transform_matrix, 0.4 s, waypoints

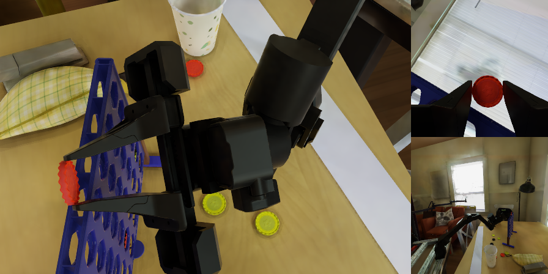R 642 92 266, 85 -22 48, -45 -77 45, 29. Camera 645 225 532, -30 -34 -89, -75 67 0
matrix: -0.272 -0.451 0.850 0.642 0.602 -0.769 -0.215 0.092 0.751 0.454 0.480 0.266; gripper: 0.029

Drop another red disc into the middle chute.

matrix: -0.275 -0.448 0.851 0.642 0.600 -0.772 -0.212 0.092 0.751 0.452 0.481 0.258; gripper: 0.025
